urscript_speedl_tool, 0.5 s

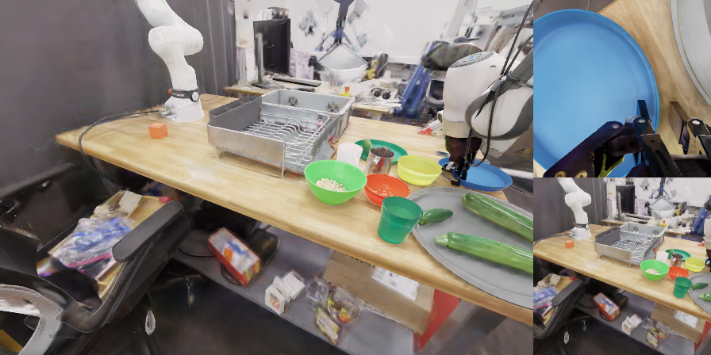R 571 369 576, 38 92 4, -78 35 -52, 25. Camera 390, 1 54 84, 100 -1 0

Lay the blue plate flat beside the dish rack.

speedl(in_tool([0.000, 0.001, 0.000, 0.01, -0.01, -0.01]), a=5)
rq_move(255)
